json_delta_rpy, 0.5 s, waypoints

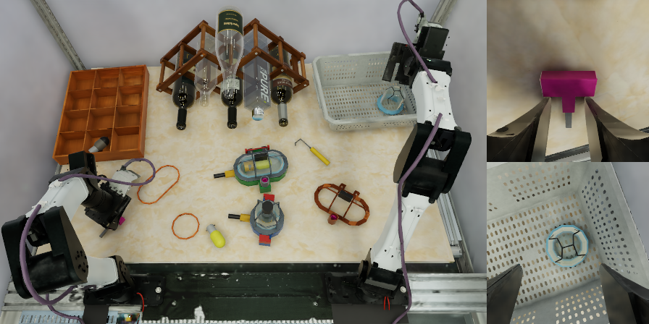R 560 -464 164, 73 -21 -65, -27 -96 0, 78. L 184 374 15, 13 -7 -99, -53 -85 0, 34. Camera -153 -37 957, 48 4 -87, 0 -100 -4

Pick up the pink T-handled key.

{"right": {"position": {"x": -23.0, "y": 11.6, "z": -5.9}, "rotation": {"roll": -0.4, "pitch": 1.8, "yaw": 5.3}, "grip": 0.83}, "left": {"rotation": {"roll": -0.4, "pitch": 0.1, "yaw": 0.0}, "grip": 0.00}}
